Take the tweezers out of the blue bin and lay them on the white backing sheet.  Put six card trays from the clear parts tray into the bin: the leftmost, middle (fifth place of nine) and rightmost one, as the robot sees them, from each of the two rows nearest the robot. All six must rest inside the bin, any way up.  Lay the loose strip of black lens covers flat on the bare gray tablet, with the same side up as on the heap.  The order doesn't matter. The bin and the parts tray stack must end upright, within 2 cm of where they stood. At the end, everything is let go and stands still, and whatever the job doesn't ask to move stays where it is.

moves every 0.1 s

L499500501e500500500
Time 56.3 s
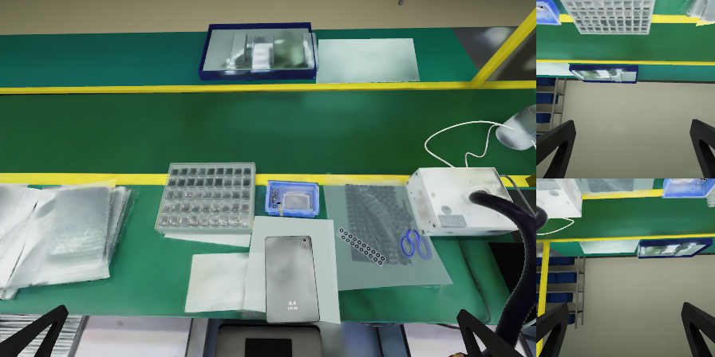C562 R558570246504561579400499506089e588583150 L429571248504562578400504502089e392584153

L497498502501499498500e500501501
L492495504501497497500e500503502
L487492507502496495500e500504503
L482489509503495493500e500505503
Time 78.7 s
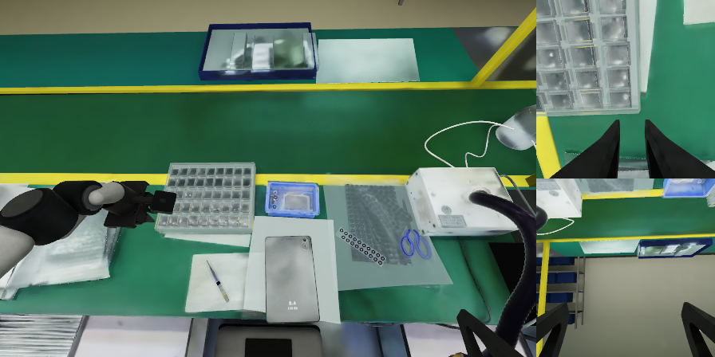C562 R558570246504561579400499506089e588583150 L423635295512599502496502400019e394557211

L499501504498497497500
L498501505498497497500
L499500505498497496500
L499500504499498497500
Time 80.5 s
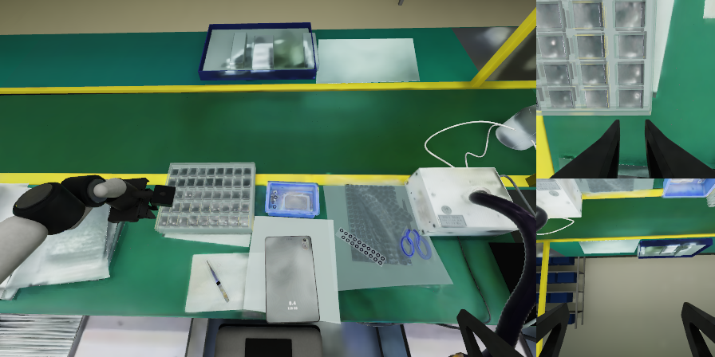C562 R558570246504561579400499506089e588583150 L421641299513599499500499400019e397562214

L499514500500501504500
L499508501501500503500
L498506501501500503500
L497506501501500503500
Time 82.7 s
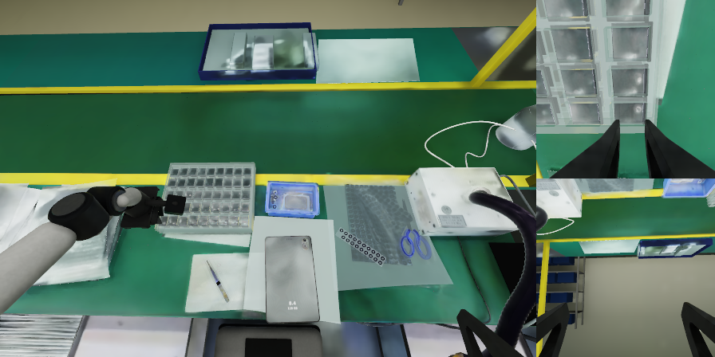C562 R558570246504561579400499506089e588583150 L420651299504600500500500400019e399566216

L501506500
L502506501
L501506500500500501500
L501506500
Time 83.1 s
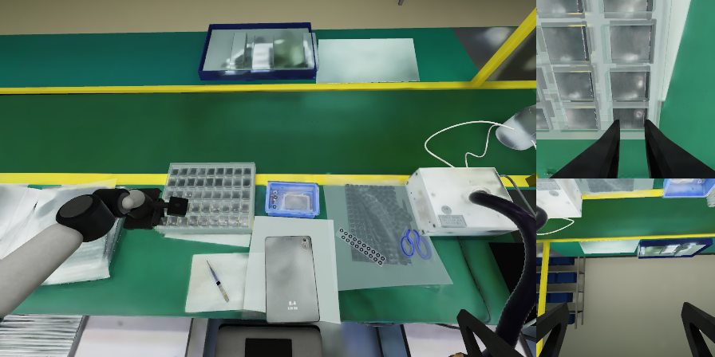C562 R558570246504561579400499506089e588583150 L420653299503600500500500400019e400568217

L502504501500501501500
L502504500
L502502500
hold
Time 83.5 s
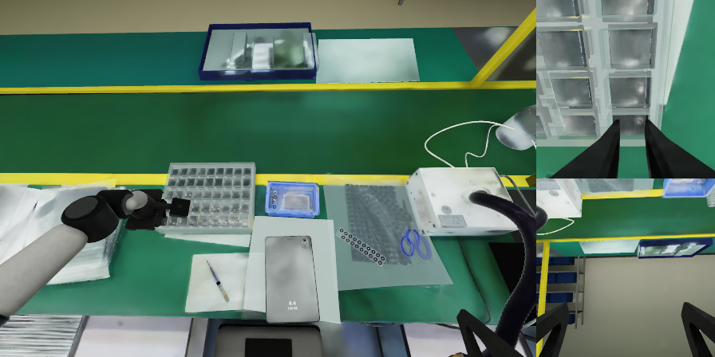C562 R558570246504561579400499506089e588583150 L420654299502600500499500400019e401568217

hold
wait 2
L500500500500500500508
L500500500500500500508
hold
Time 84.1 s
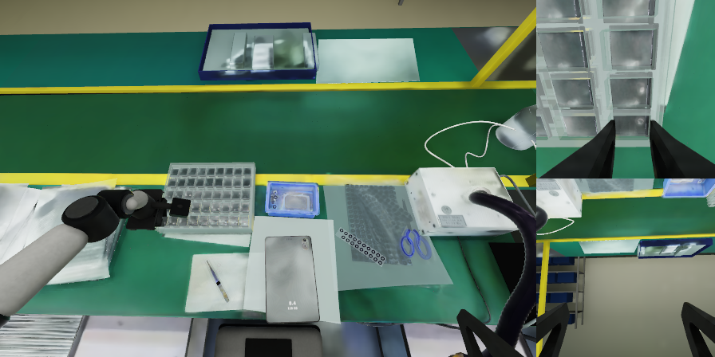C562 R558570246504561579400499506089e588583150 L421654299502600500499500400026e401568217

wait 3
L500501500
L500502500499500501500
L500503500
L501503500
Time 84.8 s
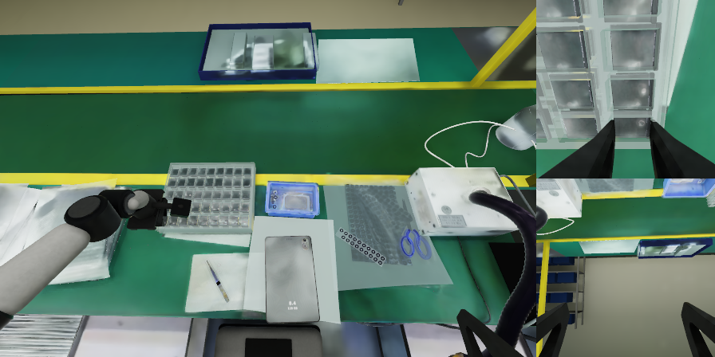C562 R558570246504561579400499506089e588583150 L420655299501600500499500400026e401569218

L501503499
L500503498500500501500
L500503498
L500503498
L500503498500500501495
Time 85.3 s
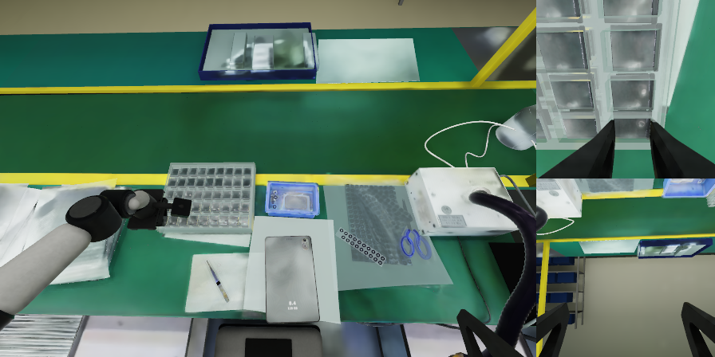C562 R558570246504561579400499506089e588583150 L420655299500600500499500400026e401569218

L500503498500500501495
L501503498500500500495
L501503498499500500495
L501503498499500500495
